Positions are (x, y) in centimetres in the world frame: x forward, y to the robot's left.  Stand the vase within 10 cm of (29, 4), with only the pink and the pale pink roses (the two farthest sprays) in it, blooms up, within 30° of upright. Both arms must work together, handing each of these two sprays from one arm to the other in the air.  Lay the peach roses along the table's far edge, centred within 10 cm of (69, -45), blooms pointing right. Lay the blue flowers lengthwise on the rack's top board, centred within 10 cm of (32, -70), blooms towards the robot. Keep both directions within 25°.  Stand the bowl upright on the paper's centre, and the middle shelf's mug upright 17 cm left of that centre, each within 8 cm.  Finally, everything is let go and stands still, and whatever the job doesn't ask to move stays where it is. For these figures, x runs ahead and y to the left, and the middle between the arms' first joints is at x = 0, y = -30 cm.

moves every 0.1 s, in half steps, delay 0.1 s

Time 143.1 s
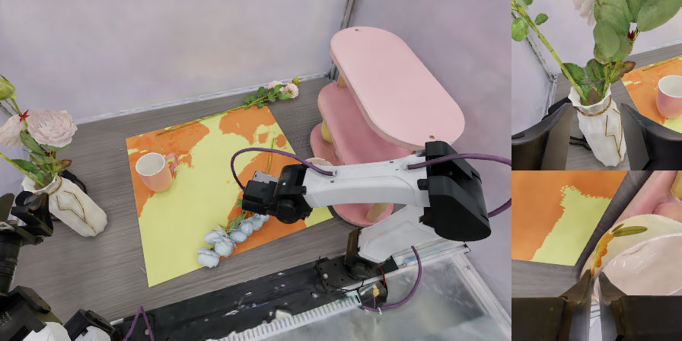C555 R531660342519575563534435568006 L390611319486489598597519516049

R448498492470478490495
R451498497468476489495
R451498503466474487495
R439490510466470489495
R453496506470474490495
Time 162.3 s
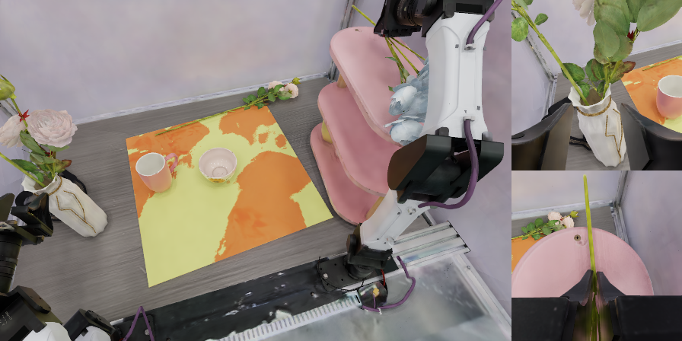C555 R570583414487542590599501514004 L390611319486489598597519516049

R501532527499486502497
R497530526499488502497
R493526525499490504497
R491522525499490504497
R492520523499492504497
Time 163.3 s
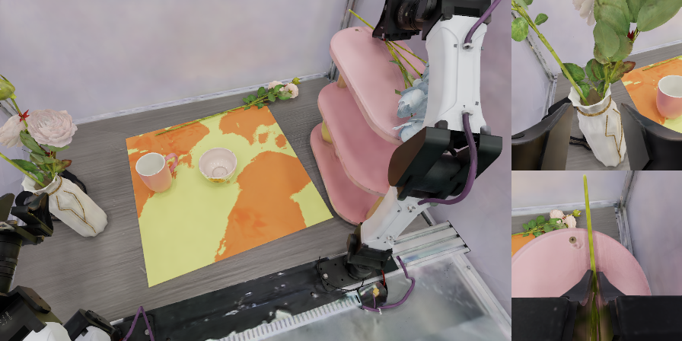C555 R571587417482542589598503519004 L390611319486489598597519516049

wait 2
R499498496
R499498496
R499498496
R499498496
R499498496
R499498496
R499498496
R499498496
R499498496
R499500496
R501498496
R501500496
hold
R499500496
R501500496498502499537
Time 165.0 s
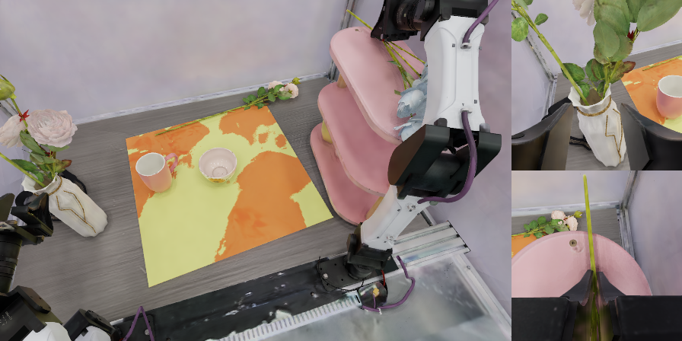C555 R570587418480542589598503520004 L390611319486489598597519516049

R501498496498502499537
R501500496498502499530
hold
hold
hold
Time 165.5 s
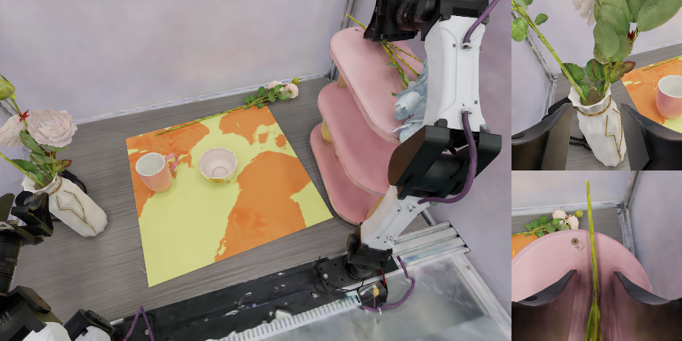C555 R570587417480542589598503521040 L390611319486489598597519516049

hold
hold
hold
R496488484504498501500
R492476467506498500500
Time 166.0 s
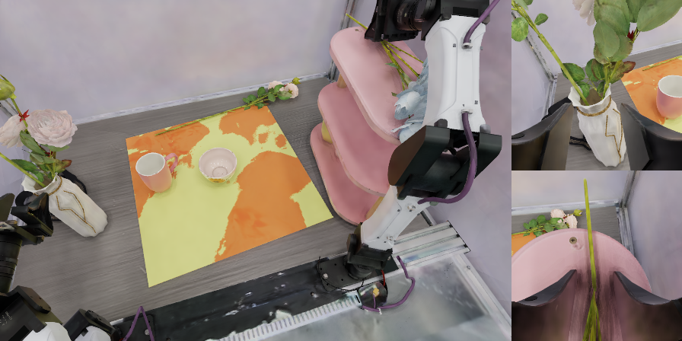C555 R571587417481542589598503520040 L390611319486489598597519516049

R486462446508498500500
R481450433511498499500
R480446428513498497500
R481456433513498499500
R487478455508498500500
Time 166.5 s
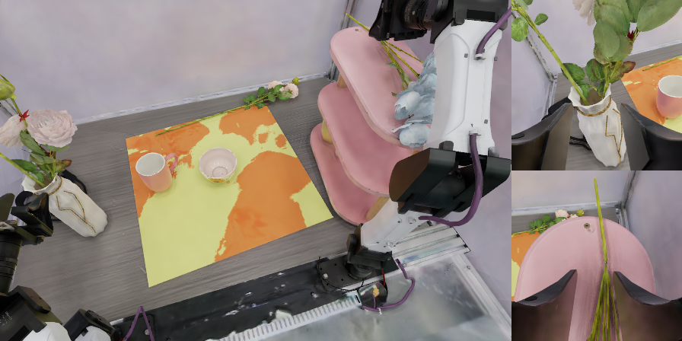C555 R568579406482538591598500519040 L390611319486489598597519516049

R489490466
R490494475504498501500
R492496477
R492492475
R494490484506498500500
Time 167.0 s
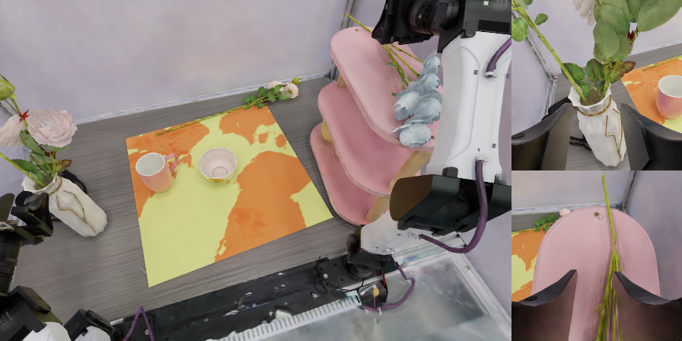C555 R567575398482536592598499519040 L390611319486489598597519516049

R495492488506498500500
R494494490506498500500
R496494493
R496492493
R496494493
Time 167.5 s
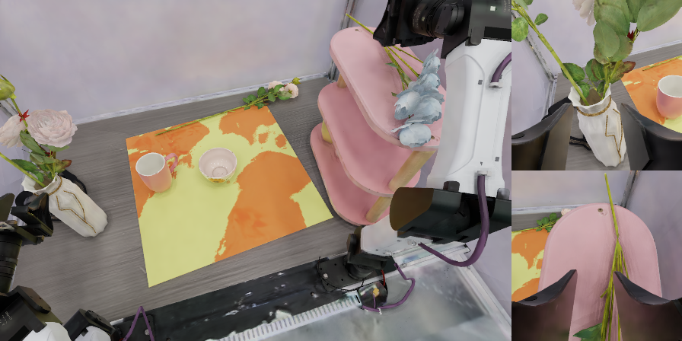C555 R566573393483535592598498519040 L390611319486489598597519516049

R496494493
R497494497
R498494499506498500500
R497492503506498500500
R498494506506498500500
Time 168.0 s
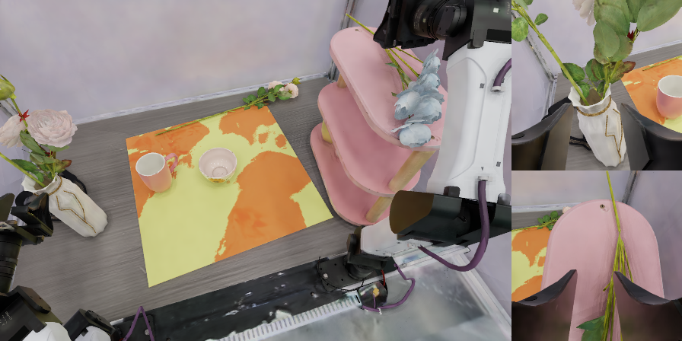C555 R565573391482535592598499519040 L390611319486489598597519516049

R500494508506498500500
R499496510
R499496510506498500500
R500492508506498500500
R498490506
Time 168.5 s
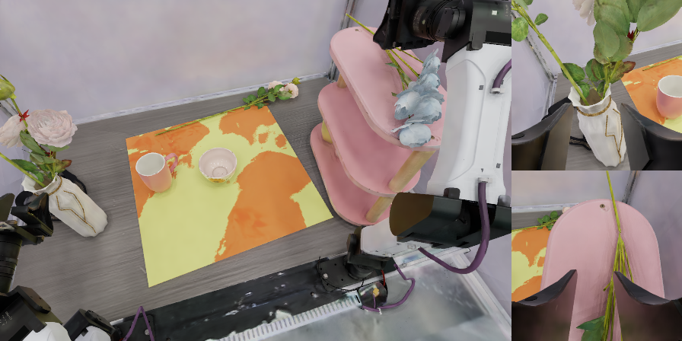C555 R565574392483535592598498519040 L390611319486489598597519516049

R498490501
R498494499
hold
hold
hold
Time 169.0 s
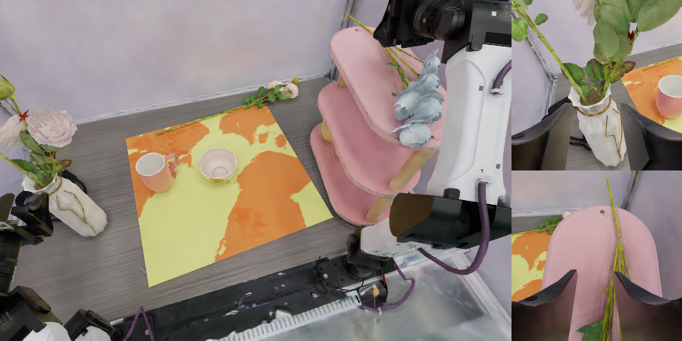C555 R565572392482532593598498520040 L390611319486489598597519516049

hold
hold
hold
hold
hold
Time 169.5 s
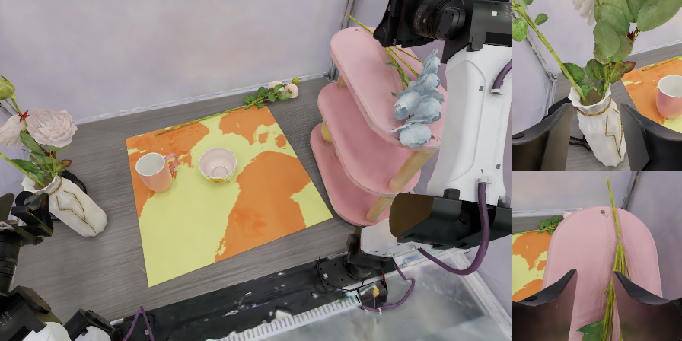C555 R565572392482532593598498520040 L390611319486489598597519516049

hold
hold
hold
hold
hold
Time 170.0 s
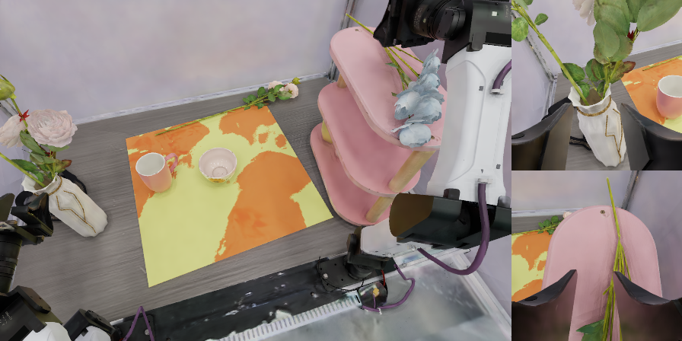C555 R565572392482532593598498520040 L390611319486489598597519516049

hold
hold
